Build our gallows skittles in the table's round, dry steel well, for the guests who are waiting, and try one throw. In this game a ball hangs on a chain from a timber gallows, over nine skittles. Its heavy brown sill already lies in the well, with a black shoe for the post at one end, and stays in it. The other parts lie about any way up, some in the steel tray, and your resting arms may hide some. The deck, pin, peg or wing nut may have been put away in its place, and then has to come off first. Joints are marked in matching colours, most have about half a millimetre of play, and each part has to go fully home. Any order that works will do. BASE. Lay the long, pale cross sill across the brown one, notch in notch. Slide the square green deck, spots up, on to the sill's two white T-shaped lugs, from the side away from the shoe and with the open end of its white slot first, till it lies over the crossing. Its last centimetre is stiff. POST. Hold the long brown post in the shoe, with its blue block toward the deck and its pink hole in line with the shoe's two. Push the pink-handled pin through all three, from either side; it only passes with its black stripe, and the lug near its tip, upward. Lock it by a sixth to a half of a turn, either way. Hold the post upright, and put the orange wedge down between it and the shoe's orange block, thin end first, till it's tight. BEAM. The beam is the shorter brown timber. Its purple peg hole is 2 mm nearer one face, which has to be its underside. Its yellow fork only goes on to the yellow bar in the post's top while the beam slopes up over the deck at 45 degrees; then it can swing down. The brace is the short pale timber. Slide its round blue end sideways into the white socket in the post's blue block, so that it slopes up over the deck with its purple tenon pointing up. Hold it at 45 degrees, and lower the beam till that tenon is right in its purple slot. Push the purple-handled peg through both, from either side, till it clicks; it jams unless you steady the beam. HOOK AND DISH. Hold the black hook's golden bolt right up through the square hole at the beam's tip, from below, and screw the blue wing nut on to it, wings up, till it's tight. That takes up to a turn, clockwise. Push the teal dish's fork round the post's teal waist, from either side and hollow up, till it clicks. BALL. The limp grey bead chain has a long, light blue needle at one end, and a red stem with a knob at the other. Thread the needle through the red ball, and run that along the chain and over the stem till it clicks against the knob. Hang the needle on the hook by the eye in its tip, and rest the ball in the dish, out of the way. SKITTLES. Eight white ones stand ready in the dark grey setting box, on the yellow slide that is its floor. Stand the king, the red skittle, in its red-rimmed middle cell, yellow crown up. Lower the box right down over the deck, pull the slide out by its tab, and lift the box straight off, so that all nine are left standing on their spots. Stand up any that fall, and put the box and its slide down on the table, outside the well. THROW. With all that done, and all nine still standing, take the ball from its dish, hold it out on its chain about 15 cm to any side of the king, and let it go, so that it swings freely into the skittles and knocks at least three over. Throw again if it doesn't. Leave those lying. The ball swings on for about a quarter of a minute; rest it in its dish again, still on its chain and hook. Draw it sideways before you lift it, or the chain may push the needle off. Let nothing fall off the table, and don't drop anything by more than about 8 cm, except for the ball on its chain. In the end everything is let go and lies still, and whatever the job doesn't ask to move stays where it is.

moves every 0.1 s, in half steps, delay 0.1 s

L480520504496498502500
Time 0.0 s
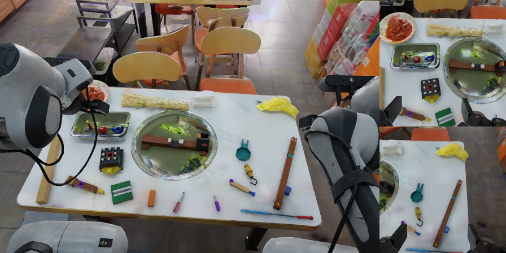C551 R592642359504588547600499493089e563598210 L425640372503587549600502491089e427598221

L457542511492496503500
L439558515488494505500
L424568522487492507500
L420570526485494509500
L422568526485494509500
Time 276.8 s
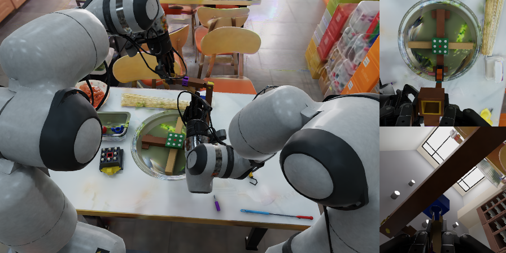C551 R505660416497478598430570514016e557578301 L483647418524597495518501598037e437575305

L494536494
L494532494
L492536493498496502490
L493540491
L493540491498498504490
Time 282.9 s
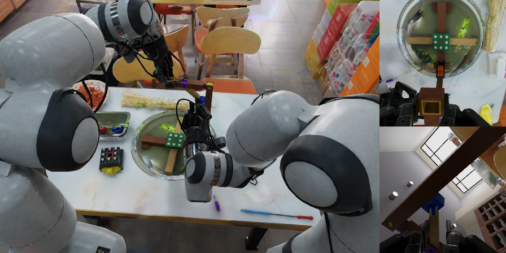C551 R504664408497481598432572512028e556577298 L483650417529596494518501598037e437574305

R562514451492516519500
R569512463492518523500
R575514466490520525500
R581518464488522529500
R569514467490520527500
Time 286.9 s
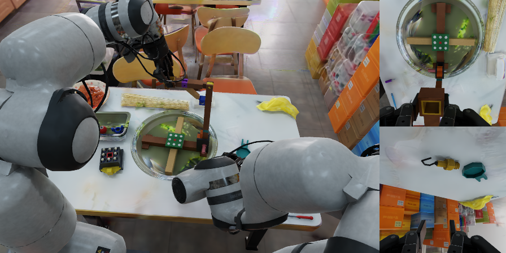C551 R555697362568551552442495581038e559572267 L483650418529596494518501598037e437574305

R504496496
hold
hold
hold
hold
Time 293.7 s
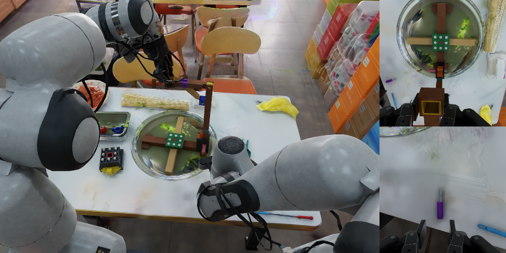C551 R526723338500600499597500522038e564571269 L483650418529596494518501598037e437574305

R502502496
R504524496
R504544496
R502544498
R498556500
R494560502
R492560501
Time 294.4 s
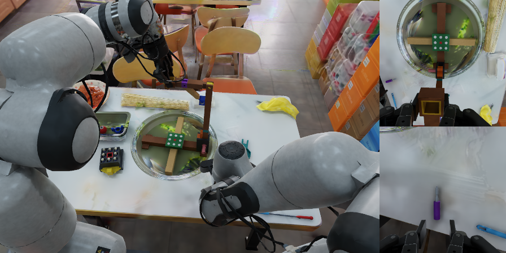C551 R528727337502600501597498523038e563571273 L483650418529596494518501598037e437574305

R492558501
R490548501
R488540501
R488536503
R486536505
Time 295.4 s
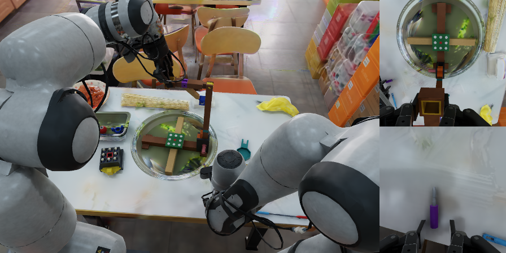C551 R529736336503600500597497523038e560573286 L483650418529596494518501598037e437574305

R487518511
R487518509
R489518507
R492518505
R494516504
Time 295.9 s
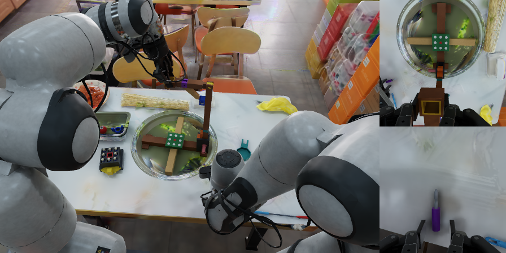C551 R527737337502600500597498522038e559574288 L483650418529596494518501598037e437574305

R496512502
R498506500
hold
R502496498
R502496498
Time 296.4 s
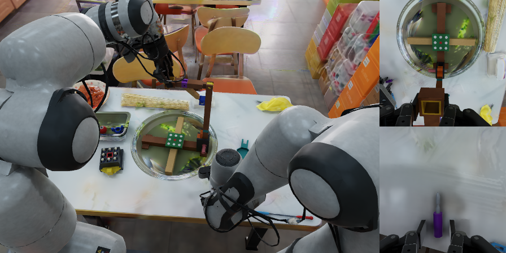C551 R526739338501600498598500522038e559575292 L483650418529596494518501598037e437574305

R504494498
R504492498
R504492498
R504492498
R504492498
R504492498
R504492498
R504492498
R504494498
R504494496
R504498494
R504498494
R502500494
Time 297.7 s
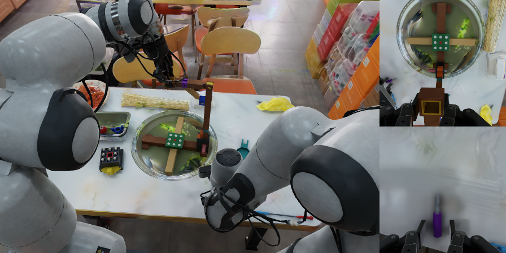C551 R527738338501600499598499522038e559574291 L483650418529596494518501598037e437574305

hold
hold
hold
R498500500500500500461
R498500502500500500461
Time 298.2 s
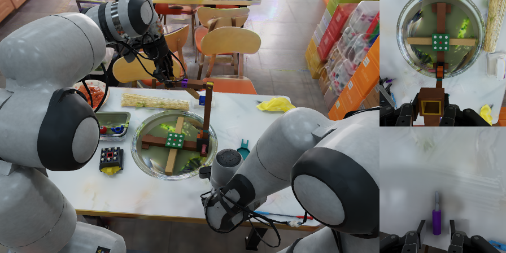C551 R527738337501600499598499522037e559574291 L483650418529596494518501598037e437574305

R498500502500500500462
R500500502500502500479
R500500502500502500487
R500500502500502500487
R500500502500502500487
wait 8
R498490500
R498480500
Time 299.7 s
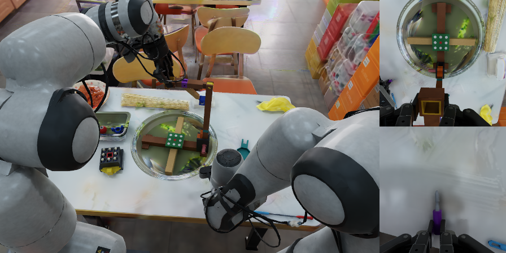C551 R527738337501600499598499521012e559574289 L483650418529596494518501598037e437574305

R498464500
R498450502502494500490
R496434502502492500490
R496424500504492500490
R485398509503496510490
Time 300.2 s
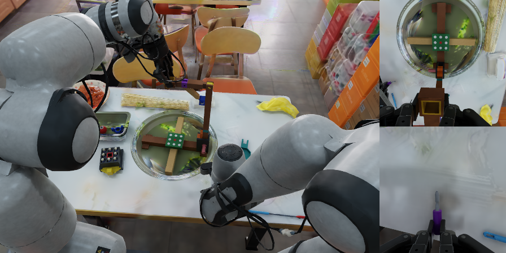C551 R527729338501600498598500518012e563572276 L483650418529596494518501598037e437574305

R476378520502500520490
R467364534502504528490
R460356545503506534490
R454360553503506536490
R447366556501508538490
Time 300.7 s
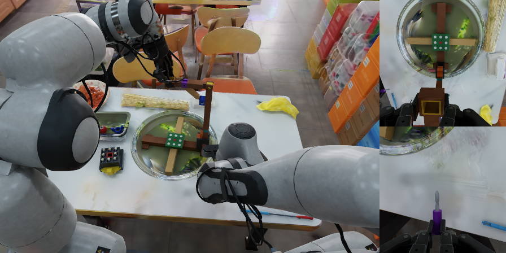C551 R522707343486599499598514512012e570572258 L483650418529596494518501598037e437574305

R443376562499508538490
R438384569499508538490
R436390577499508538490
R433396583497510540490
R433400589497510540490
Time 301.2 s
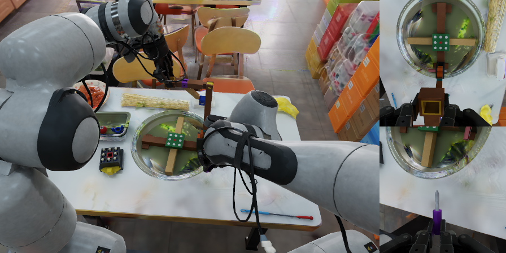C551 R511684354463593502593537503012e575573252 L483650418529596494518501598037e437574305

R432406597497510538490
R434414605497510536490
R433420611497510536490
R435426615495510536490
R438428620495510536490
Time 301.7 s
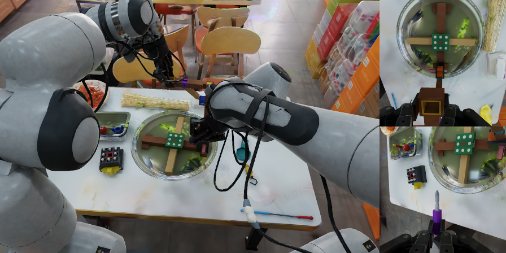C551 R498660370439579507578562493012e576572258 L483650418529596494518501598037e437574305

R446430622495512534490
R452432625497512532490
R467462608498508522490
R483490589499502510490
R494514572
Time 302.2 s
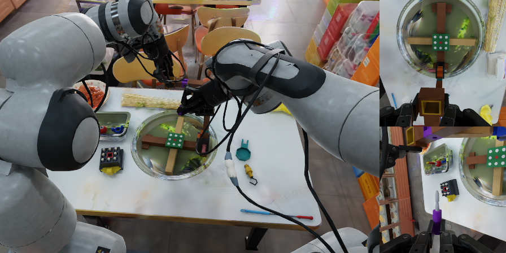C551 R491647384427567510566574488012e574571266 L483650418529596494518501598037e437574305

R497522560
R500524556
R502524552
R504524552
R506524551
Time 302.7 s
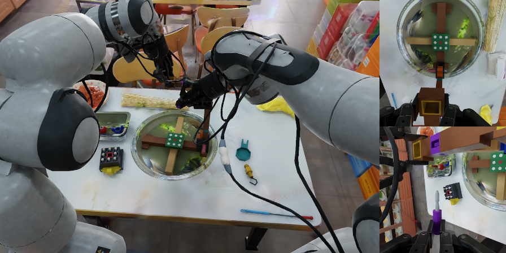C551 R490646388426567510566574487012e573571271 L483650418529596494518501598037e437574305

R507526545
R505528541
R505528537
R505528535
R505528533
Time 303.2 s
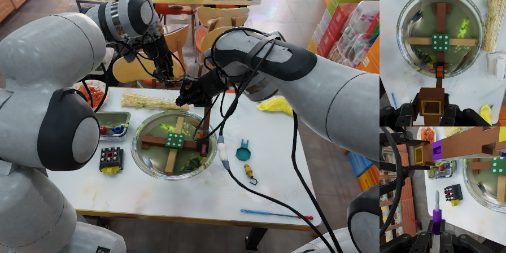C551 R490646390426567509566574487012e572571273 L483650418529596494518501598037e437574305

R505528533
R506528531
R502524522
R499516514
R496504504
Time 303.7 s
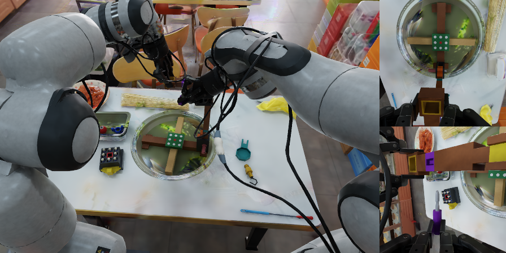C551 R491650394427568509567573488012e571571276 L483650418529596494518501598037e437574305

R496496498
R500492494
R502494494
R504496494
R504496494
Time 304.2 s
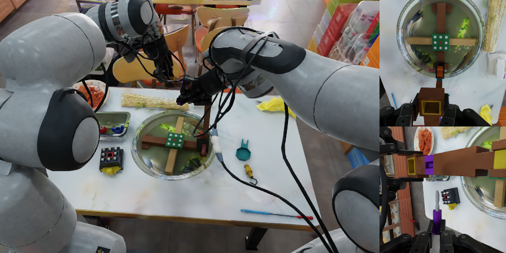C551 R490650395427568509567573489012e570571278 L483650418529596494518501598037e437574305

R505496492
R505496492
R505498492
R503500492
R503504492
R502504494
R502504498
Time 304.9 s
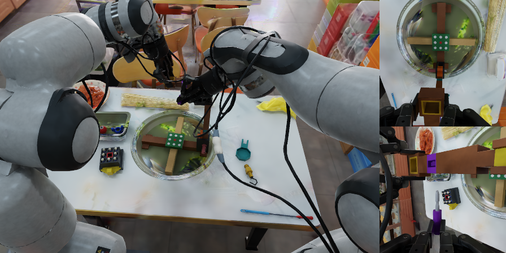C551 R491649394427568509567574489012e571571277 L483650418529596494518501598037e437574305

hold
hold
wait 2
R500498506501502508490
R501496510503502514490
R505500514503500512490
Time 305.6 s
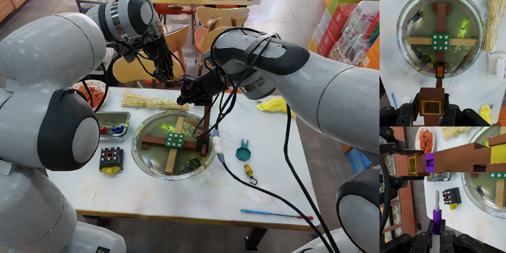C551 R490649394425565510564576487012e571571276 L483650418529596494518501598037e437574305

R509502517506498506490
R507504517504496502490
R503504514504496500490
R499504512504494500490
R499504510504494500490
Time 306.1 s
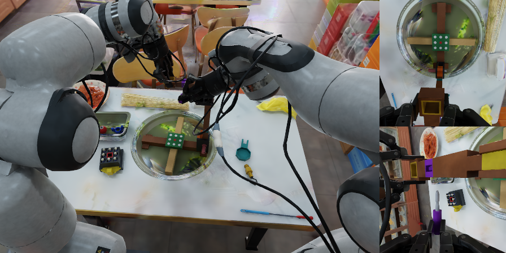C551 R492648395423563512562577486012e571571277 L483650418529596494518501598037e437574305

R499504510504494500490
R499504510504494500490
R499504510
R499504510
R497504510
R497504508
R497502508
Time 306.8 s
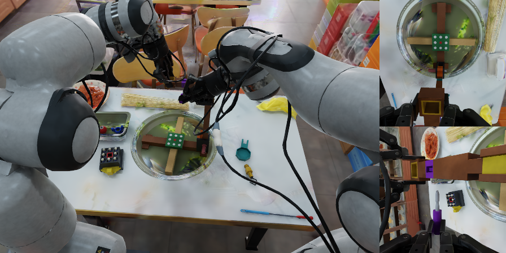C551 R492649396423563511562578489012e571571277 L483650418529596494518501598037e437574305

R497498508
R498498504
hold
hold
hold
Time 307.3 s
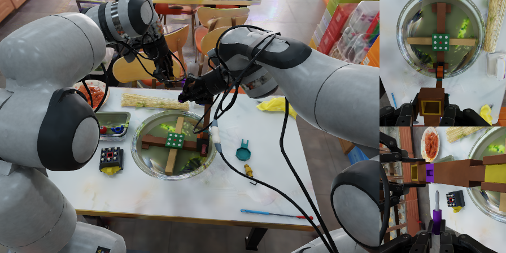C551 R492649397423563511562578490012e570571279 L483650418529596494518501598037e437574305

hold
R502498504500500498490
R503500508500500496490
R503500508
R504502506
R504504504
R504506502
R504506502
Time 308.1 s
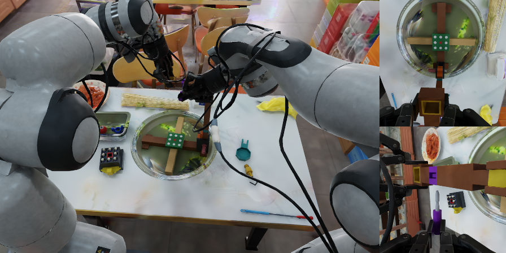C551 R492648398423563511562578490012e570571279 L483650418529596494518501598037e437574305

R504506500
R504504500
hold
hold
hold
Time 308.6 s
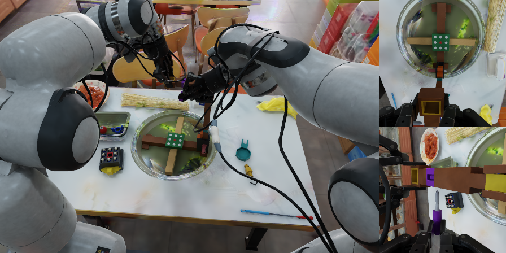C551 R492649398424564511563577491012e570571280 L483650418529596494518501598037e437574305

hold
hold
hold
hold
R500500502
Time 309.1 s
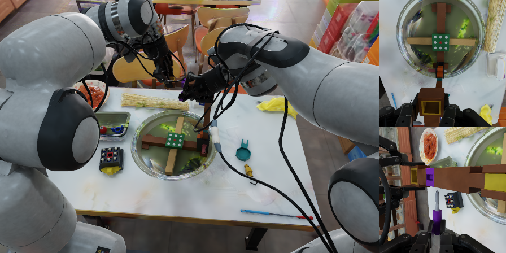C551 R492649398424564511564576490012e570571280 L483650418529596494518501598037e437574305

R500500506500500498490
R500500506
R500500506
R500502506
R500502504
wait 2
